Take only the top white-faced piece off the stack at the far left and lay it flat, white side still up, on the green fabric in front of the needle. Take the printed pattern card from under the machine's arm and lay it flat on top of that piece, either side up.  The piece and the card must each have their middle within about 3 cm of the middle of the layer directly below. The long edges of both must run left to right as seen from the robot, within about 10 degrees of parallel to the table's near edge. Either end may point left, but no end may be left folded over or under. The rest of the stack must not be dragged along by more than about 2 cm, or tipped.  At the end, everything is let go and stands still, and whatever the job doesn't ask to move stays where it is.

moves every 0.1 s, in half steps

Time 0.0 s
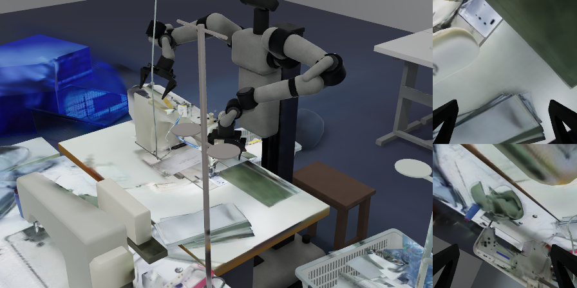C528 R441695710457582463590534472089e453669801 L511739666501600502599499487089e594651655

L508508481506492499494
L516516464514484499494
L528526427521470499482
L538536409527462502485
L545544395529456503478
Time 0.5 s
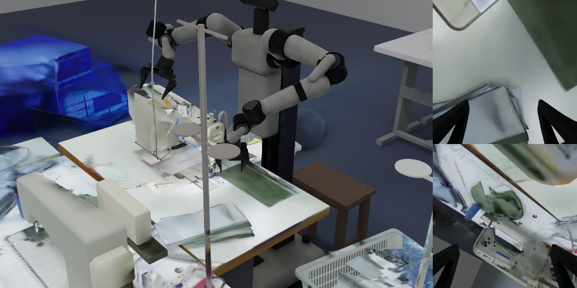C528 R441695710457582463590534472089e453669801 L517745649498598518600501509064e595651655

L545544397533454504485
L542542405532458505479
L535542410528460510487
L520532444521472509489
L513526465515482507495
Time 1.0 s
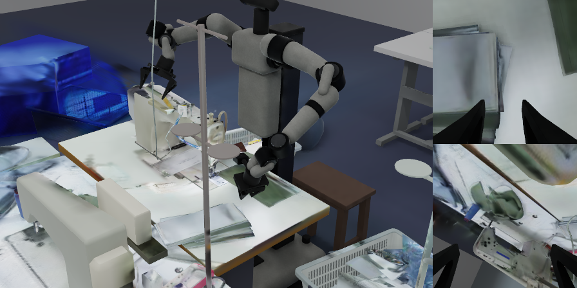C528 R441695710457582463590534472089e453669801 L527753626485592535591500541036e594657653

L498510490511492506500
L497502500
L496500507
L496500507
L498500506
L496500507
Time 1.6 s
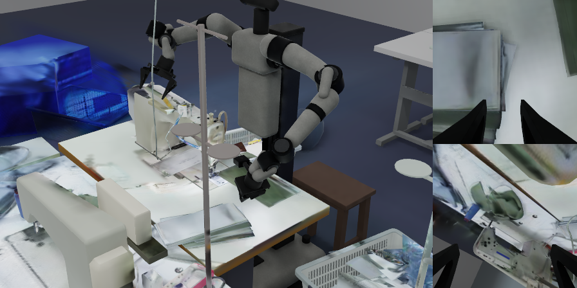C528 R441695710457582463590534472089e453669801 L527755624481590538590500544033e593660652

L498500506
hold
hold
hold
L489520501
L477542502
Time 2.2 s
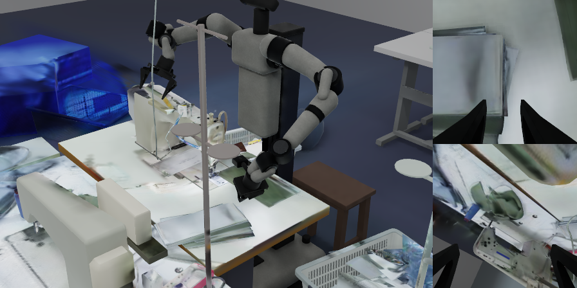C528 R441695710457582463590534472089e453669801 L525756625480590539590501544033e592662652

L479560504
L487564503
L497558497
L497548495
L498528496497498500467
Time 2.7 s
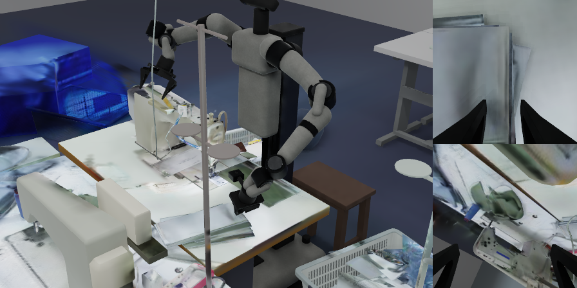C528 R441695710457582463590534472089e453669801 L523770626481590540590500544026e588672652

L498508496497498500467
L501502496497500500482
L502502494497500500493
L502502494497500500493
L504502493498498499493
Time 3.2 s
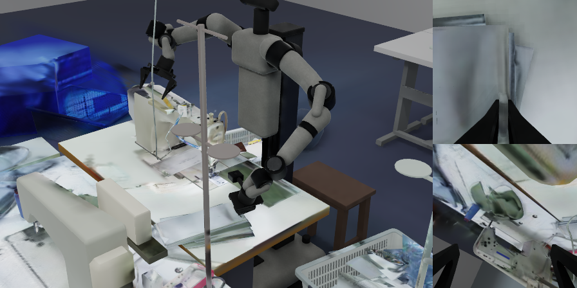C528 R441695710457582463590534472089e453669801 L522770626480590540590500544008e588672652

L503502497
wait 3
L501478498
L500456500
L500418503
L501390498
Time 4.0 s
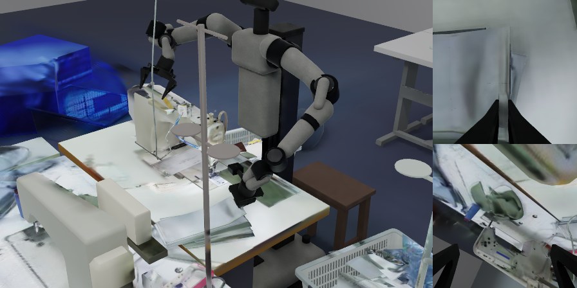C528 R441695710457582463590534472089e453669801 L522760628480590540590500544008e591665652

L519376505497510500493
L535378513497518500493
L550388528500528500493
L553394533500534500493
L552400535498540499493
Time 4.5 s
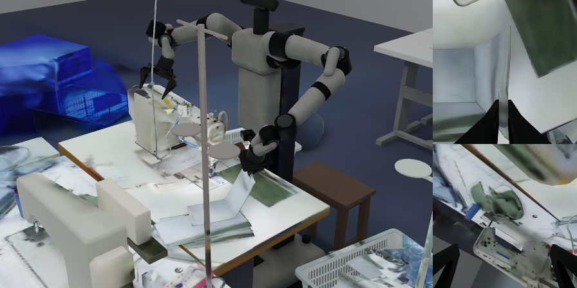C528 R441695710457582463590534472089e453669801 L532732633490590542597500523008e598644657

L547404534498542499493
L542414531500546500493
L541422529500548500493
L534436525500544500493
L528444523499542502493
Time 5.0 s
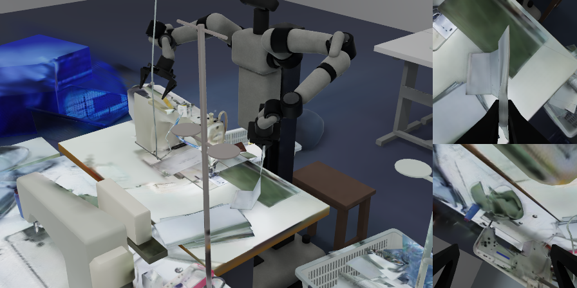C528 R441695710457582463590534472089e453669801 L543714641508590543599499483008e602635662

L520458519499534502493
L516466515500528500493
L508480506500514500493
L500490503
L499496502
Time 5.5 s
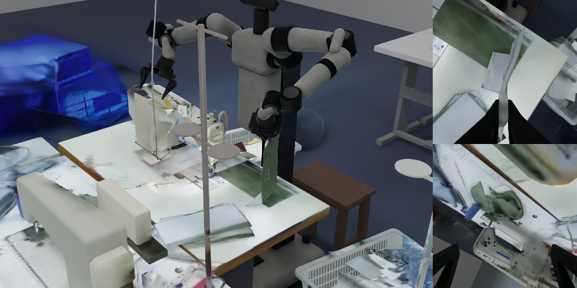C528 R441695710457582463590534472089e453669801 L546709643515590541595499469008e602634663

L499496502
L499496502
L499496502
L499496502
hold
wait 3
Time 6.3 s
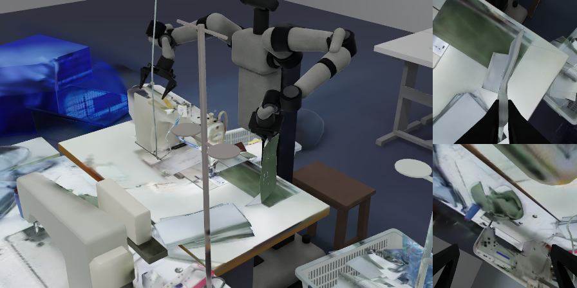C528 R441695710457582463590534472089e453669801 L546709643514590541595499469008e603633664

L498472509500504500493
L495446516500506500493
L489436535499510502493
L485442553497514500493
L479456576498520499493
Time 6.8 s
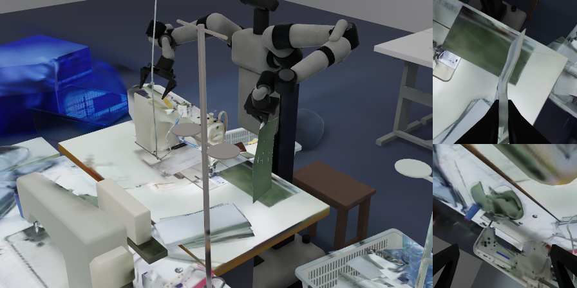C528 R441695710457582463590534472089e453669801 L542695653516591539591501459008e604628667

L477468585500522497493
L475488603503524497493
L470494610500526497493
L465500619501528498493
L459500619500530500493
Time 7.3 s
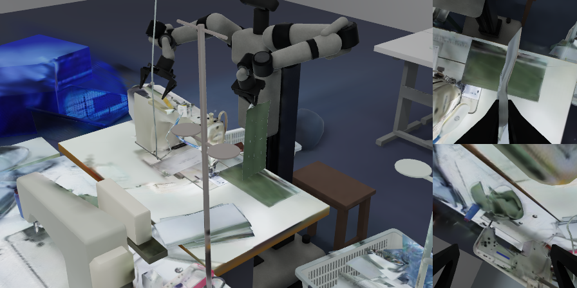C528 R441695710457582463590534472089e453669801 L534692682527590535579500439008e603628667

L458502615500528500493
L457504612499526502493
L461506602499524502493
L457502591496522505493
L459506572496514505493
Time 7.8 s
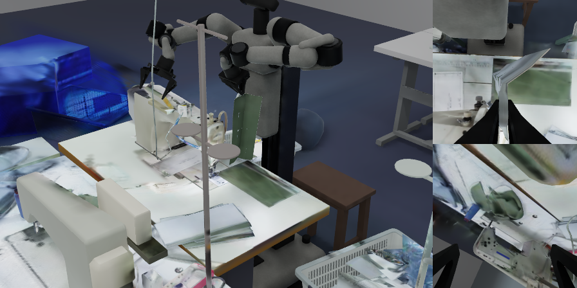C528 R441695710457582463590534472089e453669801 L525693708533590529566500425008e590637657

L467512566499510502493
L476520542
L481524526e462492500
L496532502e491480511
L505534481
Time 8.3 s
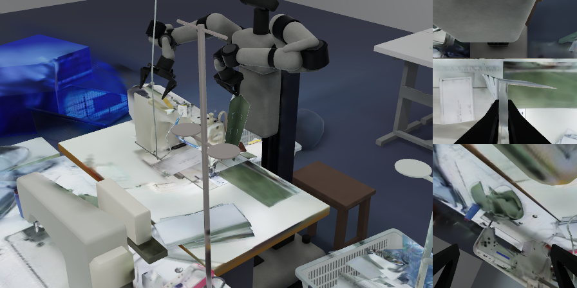C528 R441695710457582463590534472089e453669801 L521699715534590527563500422008e581638655

L521540465
L536548452
L549558437e554480526
L557564427e552476532
L558570410
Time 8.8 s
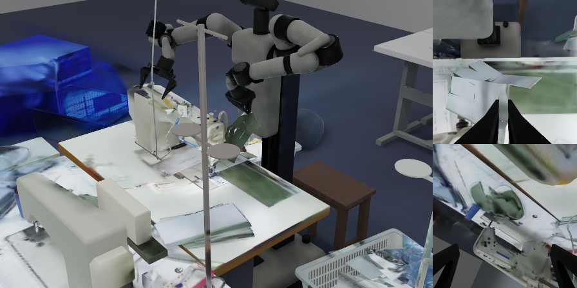C528 R441695710457582463590534472089e453669801 L533712701534590527562501421008e591636659

L559578406
L571594403
L572598402
L571602398
L566604397
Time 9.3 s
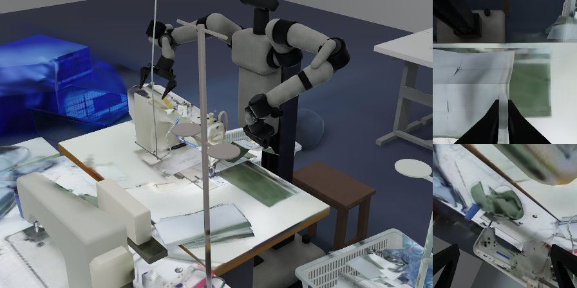C528 R441695710457582463590534472089e453669801 L549736674533591527563500422008e596641659

L567604402
L563604410
L556600425
L552598434
L546588450
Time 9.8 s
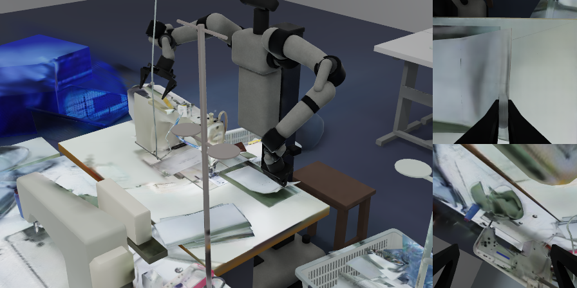C528 R441695710457582463590534472089e453669801 L563760649533591526564499423008e593654654

L540578460
L531562478
L521548486
L502530507
L487518523
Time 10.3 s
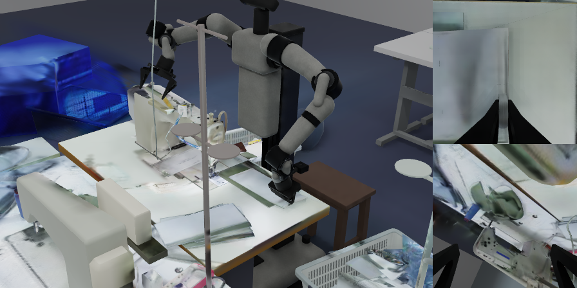C528 R441695710457582463590534472089e453669801 L568771645534590527563499423008e591663653

L471512538
L460508550
L460504540
L469502526
L486502511
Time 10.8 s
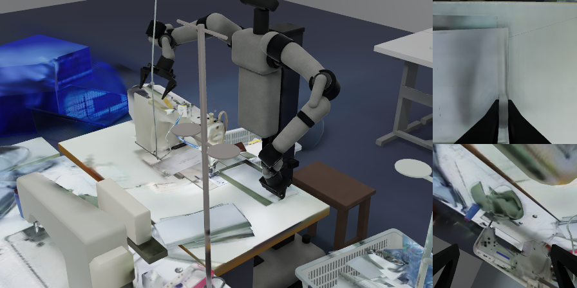C528 R441695710457582463590534472089e453669801 L561772654534590528563500422008e590664653

L495504503
L497504500
L497504500
L499504502
L499504502
hold
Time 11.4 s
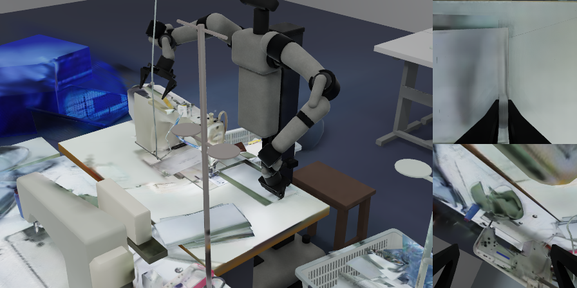C528 R441695710457582463590534472089e453669801 L561772654534590527563500422008e590664653

hold
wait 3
L500502500500500500515
L501500498500500500515
L500500500500500500512
hold
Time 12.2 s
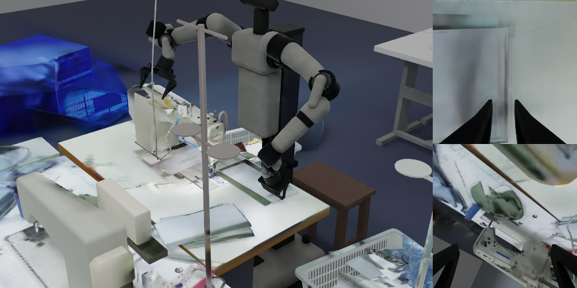C528 R441695710457582463590534472089e453669801 L561772654534590527563500422022e590663653

hold
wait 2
L499476502500500500506
L497454503500500500506
L493418512500498500509
L491394521498496499507
